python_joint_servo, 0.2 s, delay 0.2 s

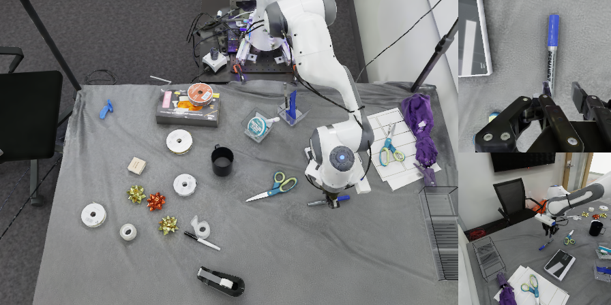R joints 6 57 8 -69 1 124 89, 733 180 81, -4 13 -99, 99 17 -2, 34. Camera 1208 -183 1381, -45 1 -90, 0 100 1
arm.servo_j([0.112, 0.990, 0.138, -1.200, 0.010, 2.173, 1.557])
arm.gripper.move(0.034)

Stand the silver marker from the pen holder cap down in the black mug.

arm.servo_j([-0.202, 1.137, 0.340, -1.087, 0.247, 2.071, 1.202])
